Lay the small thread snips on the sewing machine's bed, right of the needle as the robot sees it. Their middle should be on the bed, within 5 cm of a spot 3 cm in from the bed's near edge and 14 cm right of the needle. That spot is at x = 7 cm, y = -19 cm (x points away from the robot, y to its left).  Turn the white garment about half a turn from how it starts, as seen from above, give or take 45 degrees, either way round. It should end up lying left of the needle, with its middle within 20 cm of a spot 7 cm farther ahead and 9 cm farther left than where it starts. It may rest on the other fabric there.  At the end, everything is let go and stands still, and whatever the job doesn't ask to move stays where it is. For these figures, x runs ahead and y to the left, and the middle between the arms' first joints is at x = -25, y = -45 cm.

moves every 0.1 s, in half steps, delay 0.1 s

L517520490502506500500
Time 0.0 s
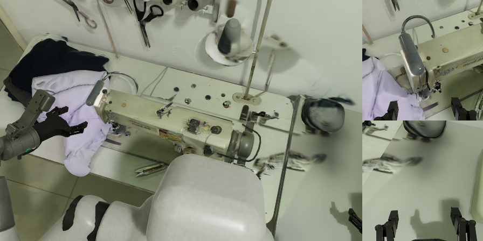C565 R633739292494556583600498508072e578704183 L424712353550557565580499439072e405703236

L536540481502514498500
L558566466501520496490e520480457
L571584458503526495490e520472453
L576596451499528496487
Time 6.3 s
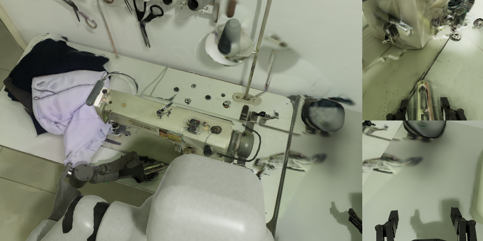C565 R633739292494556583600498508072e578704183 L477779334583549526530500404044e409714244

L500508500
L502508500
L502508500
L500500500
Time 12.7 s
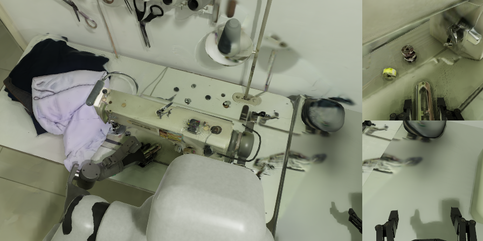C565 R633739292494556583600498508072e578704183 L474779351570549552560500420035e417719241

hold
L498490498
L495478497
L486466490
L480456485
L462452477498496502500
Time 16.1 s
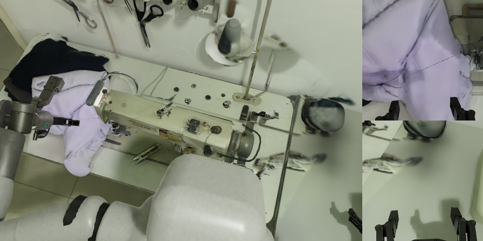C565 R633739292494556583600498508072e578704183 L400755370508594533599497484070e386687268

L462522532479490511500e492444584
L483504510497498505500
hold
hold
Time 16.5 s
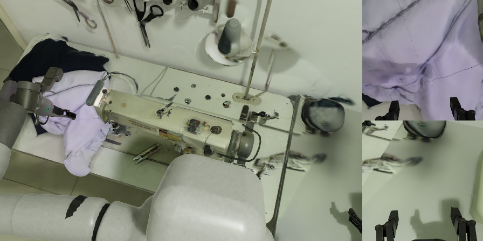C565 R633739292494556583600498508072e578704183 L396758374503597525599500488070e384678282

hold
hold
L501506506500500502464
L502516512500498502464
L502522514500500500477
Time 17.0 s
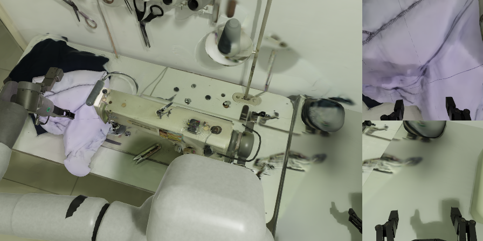C565 R633739292494556583600498508072e578704183 L396759375502597526599501489040e384677283

L502518512500500500495e499474524
L499512508e501474522
L497512505
L499514506
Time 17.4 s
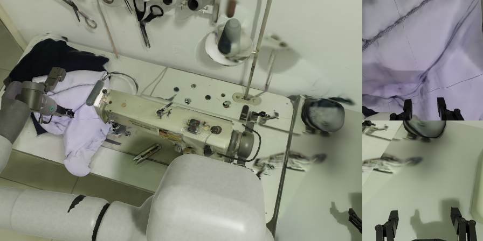C565 R633739292494556583600498508072e578704183 L396762377502597526599501489035e384673287

L501516508
L501518506
L501516506
L501516504
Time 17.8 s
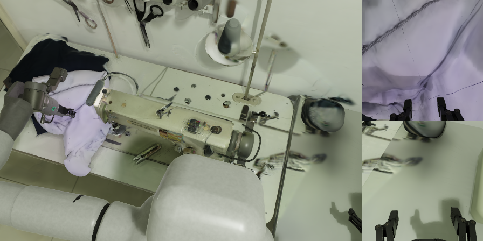C565 R633739292494556583600498508072e578704183 L397765379502596526599501489035e385671290

L501514506
L501514504
L501512506
L501514504
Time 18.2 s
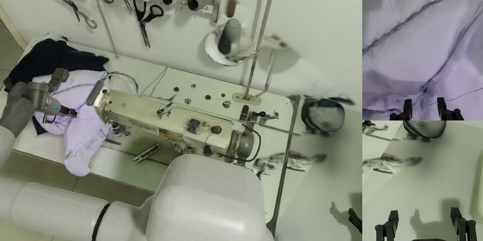C565 R633739292494556583600498508072e578704183 L397768380502597526599500489035e385670293

L501512504
L498510502
L498508502
L498508502
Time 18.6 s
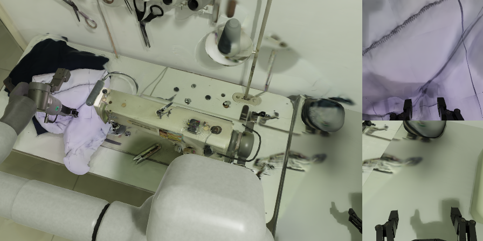C565 R633739292494556583600498508072e578704183 L397769381503597526599500489035e386668295

L500508502
L500508500
L500508498
L500506498
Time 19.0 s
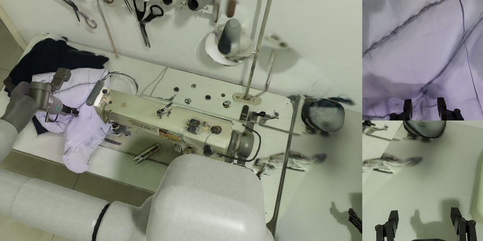C565 R633739292494556583600498508072e578704183 L397770382502596526599501489035e386668296

L499504496
L499504494
L499504494
L499502494
L499502494
L499502494498500500465
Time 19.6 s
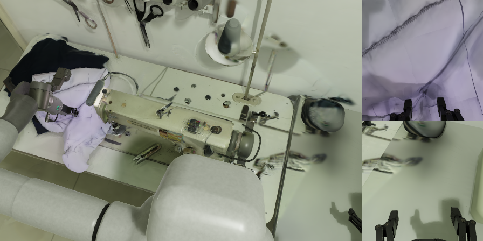C565 R633739292494556583600498508072e578704183 L397770382502596526599501489035e386668296

L499502496498500500465
L498502498500498500478
L498500500500498500489
L500500500500500500489
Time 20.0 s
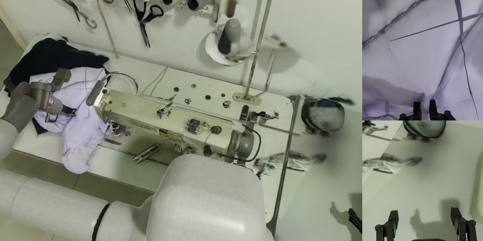C565 R633739292494556583600498508072e578704183 L397770381502597526599501489011e386668296

L500500500500500500489
hold
hold
L500502500
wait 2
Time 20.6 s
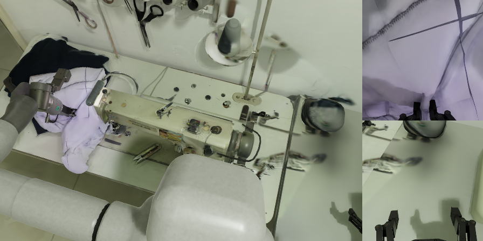C565 R633739292494556583600498508072e578704183 L397770381502597526599501489011e386668296

hold
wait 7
L498478500
L496458501500502502490
L495430509504504501490
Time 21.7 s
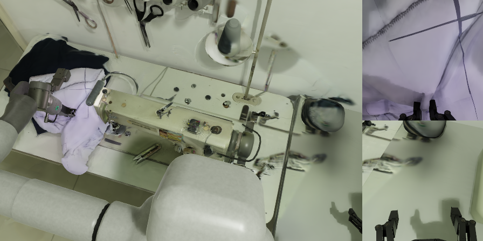C565 R633739292494556583600498508072e578704183 L396767380501597525599502488011e386669294

L493412511506506501490
L484406516507514507490
L476408517506524515490
L466420519505534522490
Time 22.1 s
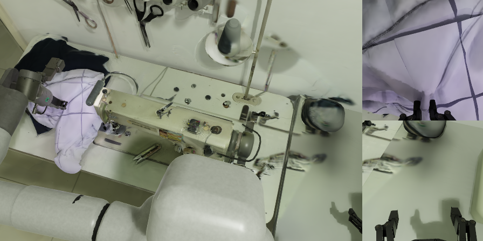C565 R633739292494556583600498508072e578704183 L392749382497596527597510477011e384671289

L458436516504542526490
L461454511502546526490
L469462510500550526490
L480476505497550523490
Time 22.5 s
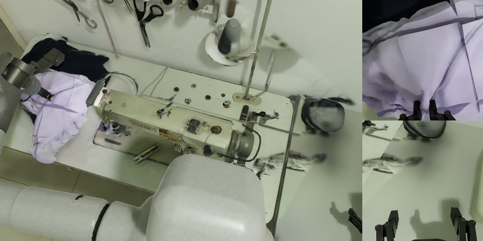C565 R633739292494556583600498508072e578704183 L384739386488594531580528447011e384669288

L490488503495550519490
L492494503492550517490
L492494503494550517490e499512496
L493494505494550517490e499514496
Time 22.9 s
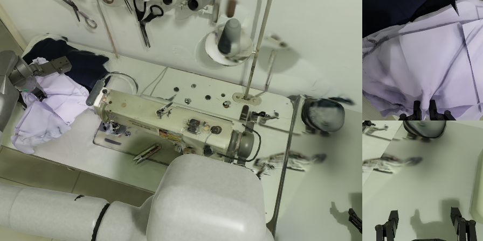C565 R633739292494556583600498508072e578704183 L382738386487594531548534419011e384669287

L497492506494548515490
L493494507494550517490
L493496507494550517490
L493498505494550517490
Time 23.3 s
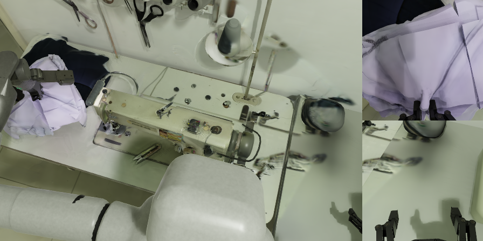C565 R633739292494556583600498508072e578704183 L381737387487594532510533406011e384670286

L493496505494550517490
L493498505494548517490
L493498505494548517490
L493498507494550517490
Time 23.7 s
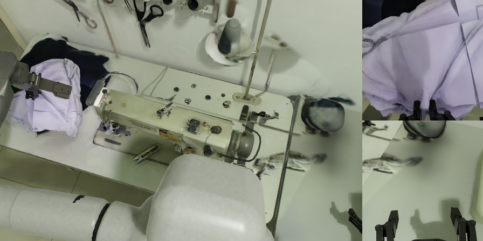C565 R633739292494556583600498508072e578704183 L380737388488594532470527409011e384670287

L493498507494550517490
L493498507494550517490
L493498507495550519490
L493500507493550519490
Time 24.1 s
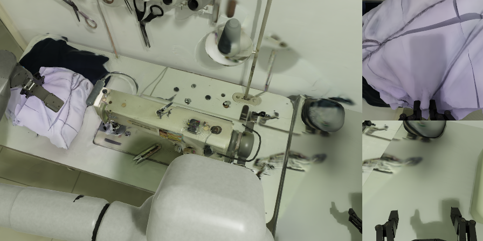C565 R633739292494556583600498508072e578704183 L379737389487594532434516426011e384669288

L495502507492550517490
L493504507494550515490
L493506505492550515490
L493510505490550516490
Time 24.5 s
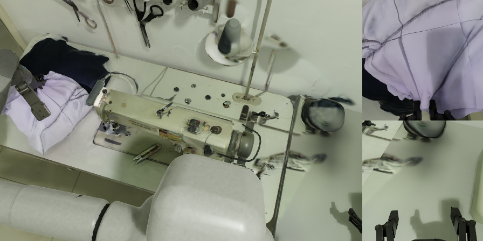C565 R633739292494556583600498508072e578704183 L378738391488594531410503457011e385668290

L497514505490550516490
L497530505490548514490
L497544506487548510490
L500560512486534504490
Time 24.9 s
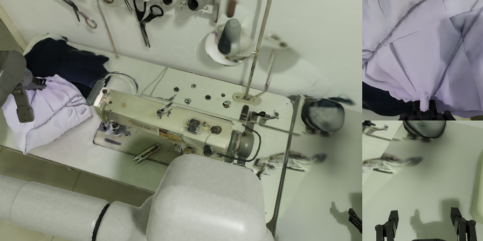C565 R633739292494556583600498508072e578704183 L377743393490595529401491493010e386667295

L502572518488520500490
L500554526494510501491
L502538528
L504524528e523476547
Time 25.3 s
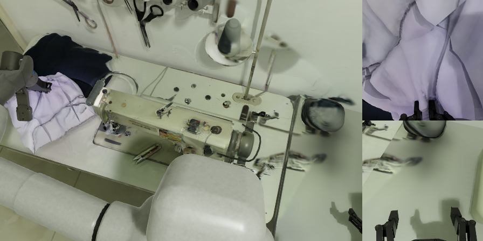C565 R633739292494556583600498508072e578704183 L377754398492596525400491502009e390665304

L505518522e522474541
L499502518
L500494512
L501494508
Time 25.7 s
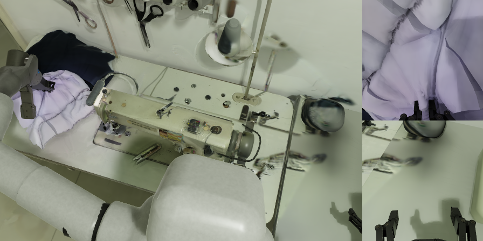C565 R633739292494556583600498508072e578704183 L377757399492597524400491503010e392663310

L503494508
L503496508
L503496508
L503496506
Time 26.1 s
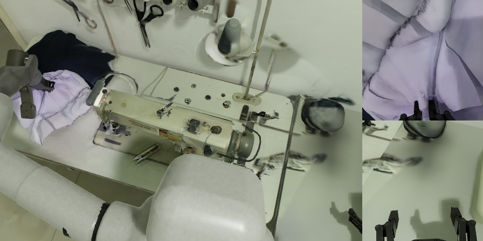C565 R633739292494556583600498508072e578704183 L377757400492597524400491503010e392663310

L503496506
L503496506
L503498504
L503498504
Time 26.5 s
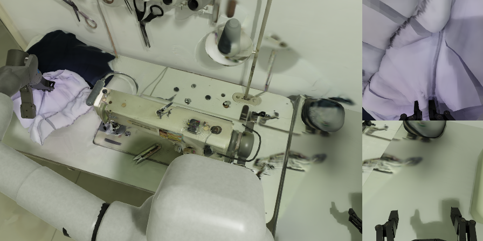C565 R633739292494556583600498508072e578704183 L377757400492597524400491503010e392663310

L501498504
hold
hold
hold
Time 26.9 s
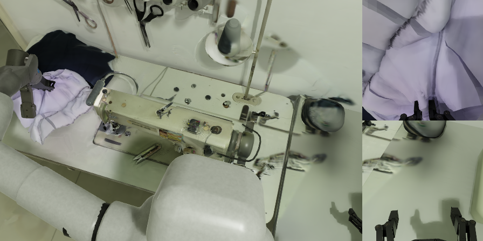C565 R633739292494556583600498508072e578704183 L378757400492597525400491503010e392663310

hold
L500498502500500500523
L500498502500500500523
L500500500500500500517
hold
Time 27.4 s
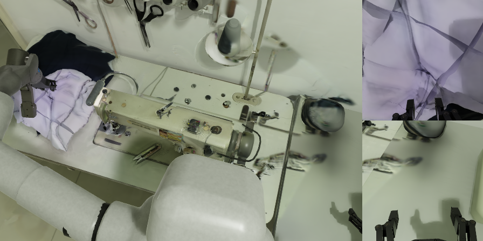C565 R633739292494556583600498508072e578704183 L378756401492597525400491503031e393663310

hold
hold
hold
L499482492
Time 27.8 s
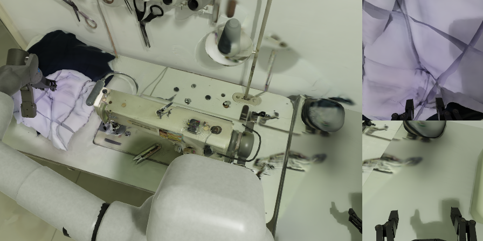C565 R633739292494556583600498508072e578704183 L378756401492597525400491503031e392663309

L503462490
L508436485504498499500
L511420476508496499500
L509418466518490498500
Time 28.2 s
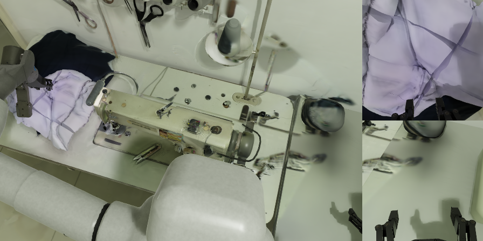C565 R633739292494556583600498508072e578704183 L377746395490596525401490501031e388665300

L509422460524486499500
L509440460518488498500
L501456465512490500500
L501480482506494501500
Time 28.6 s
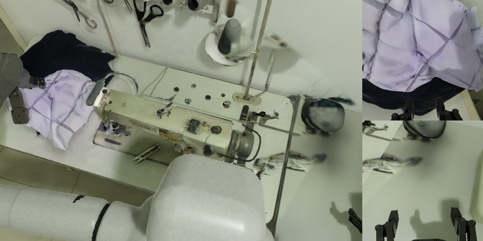C565 R633739292494556583600498508072e578704183 L378732388488592537401491489031e384670286

L503496494
hold
hold
hold
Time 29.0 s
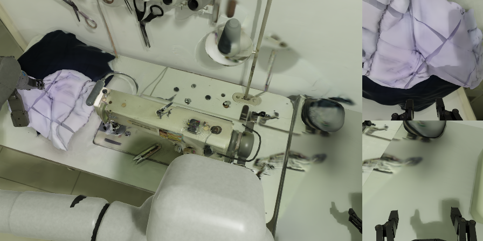C565 R633739292494556583600498508072e578704183 L379732387487592537401491489031e383670284

L497516506497490496500
L494532513497480492500
L489554522495468491500
L485568526492458487500
L482572527490456487500
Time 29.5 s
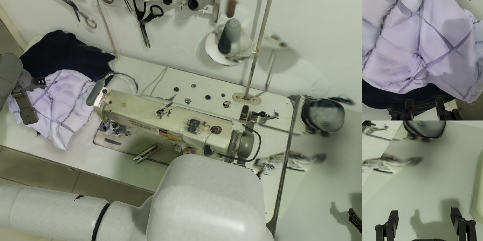C565 R633739292494556583600498508072e578704183 L377741392488594532406500466031e385668291

L479572525488454488500
L479574525488454488500
L480572527490456489500
L480560519493464493500e541482577
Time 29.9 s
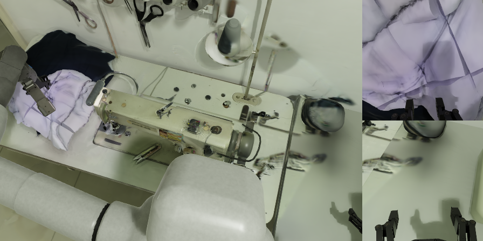C565 R633739292494556583600498508072e578704183 L375755398490597522423507436031e391666306

L482546515493472495500e542482567
L479516511496484501500
L487502506
hold
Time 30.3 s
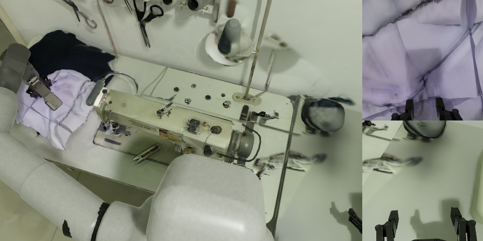C565 R633739292494556583600498508072e578704183 L372761399490598518432506427031e396664315

hold
hold
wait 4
L502504498
L502510498
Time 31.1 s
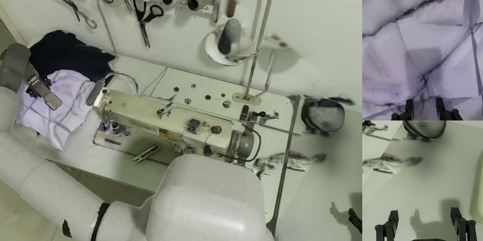C565 R633739292494556583600498508072e578704183 L372761400490598518432507427031e396664316

L499516496
L497516494
L499514494e507488509
L499512492e507486509
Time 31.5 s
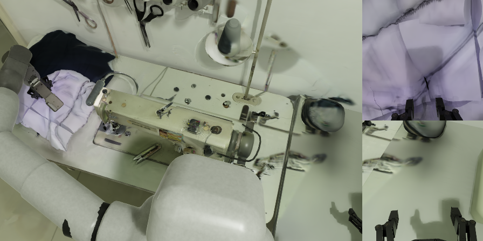C565 R633739292494556583600498508072e578704183 L373764400491598519433508427031e397664316

L497508490
L499510490
L499510492
L499512490
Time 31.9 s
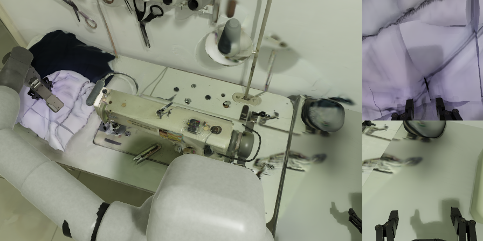C565 R633739292494556583600498508072e578704183 L373765400490598519432508427031e397663317

L501512490
L500512488
L500514486e503490504
L500514486e503488504
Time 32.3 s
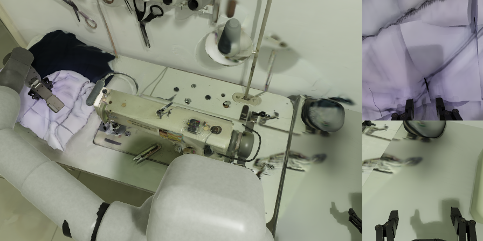C565 R633739292494556583600498508072e578704183 L373765400490598520433508426031e398663317

L500510484
L502510486
L502508486
L500508486
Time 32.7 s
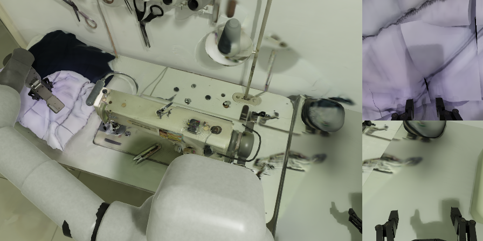C565 R633739292494556583600498508072e578704183 L373765400490598520432508427031e398662318

L500508486
L500506486
L500506486
L500506488
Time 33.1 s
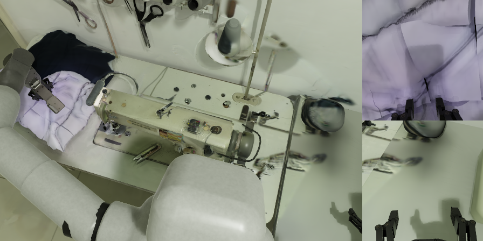C565 R633739292494556583600498508072e578704183 L373765399490598519432508427031e398662317

L499506490
L499506490
L499506490
L499506490498502500469
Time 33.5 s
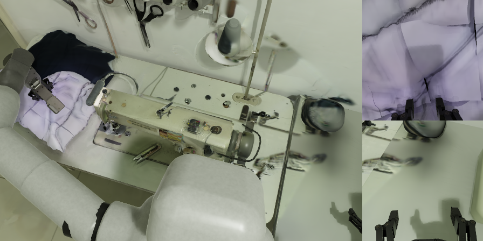C565 R633739292494556583600498508072e578704183 L373765399490598519432507427031e398662317

L499506490498502500469
L497506490498500500482
L499502496
hold
